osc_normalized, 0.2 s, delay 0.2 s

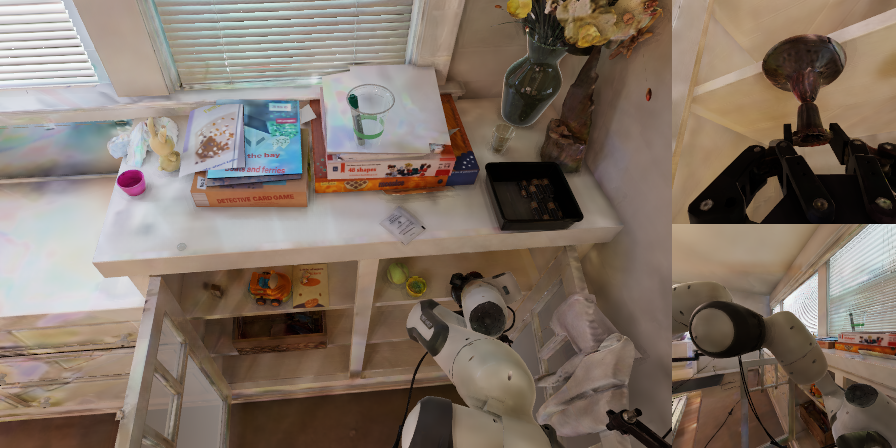R 649 -558 107, 54 -45 -71, 66 75 2, 41. Camera 229 1 1135, 56 -21 -80, -33 -94 1

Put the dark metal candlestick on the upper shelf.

[0.027, -0.021, -0.019, 0.000, 0.000, 0.000, 0.98]
